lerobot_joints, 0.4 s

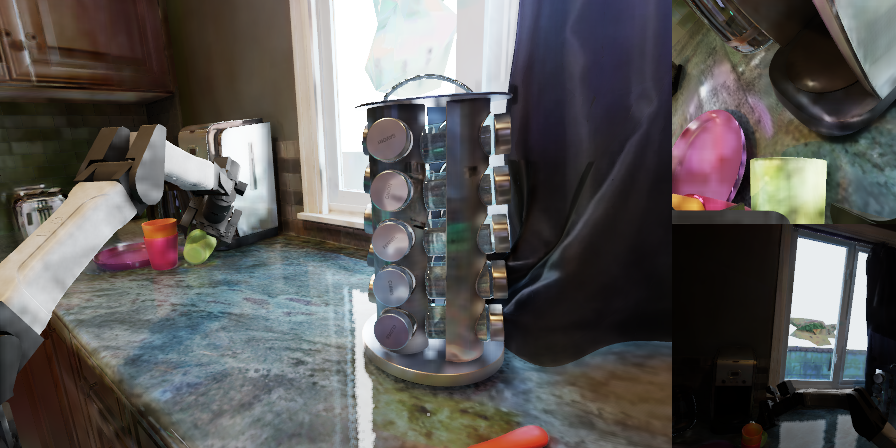R joints 36 153 133 -22 -35 10, 456 454 54, 17 82 -54, 72 -48 -50, 74. Camera 37 -434 301, 70 67 -23, 68 -73 -5
{"j1.pos": 35.6, "j2.pos": 153.2, "j3.pos": 133.4, "j4.pos": -21.7, "j5.pos": -34.8, "j6.pos": 10.1, "grip.pos": 100}

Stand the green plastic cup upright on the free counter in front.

{"j1.pos": 36.7, "j2.pos": 158.4, "j3.pos": 141.8, "j4.pos": -28.5, "j5.pos": -33.1, "j6.pos": 9.7, "grip.pos": 100}
